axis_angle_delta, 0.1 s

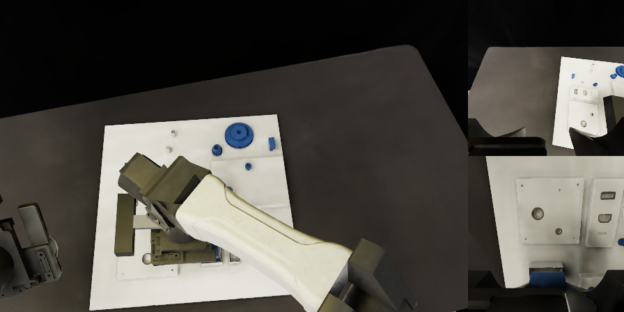R 334 1 61, 2 10 -99, 98 -18 0, 56. L 336 251 209, 71 0 -70, -1 -100 -1, 74. Camera 146 -1 754, 44 -11 -89, -25 -97 -1

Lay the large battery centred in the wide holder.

right position: 0.2 -0.3 -0.8; rotation: -0.45 0.89 0.09 0.2; gripper: 5.0
left position: 0.0 0.0 0.0; rotation: -0.08 0.99 0.12 0.1
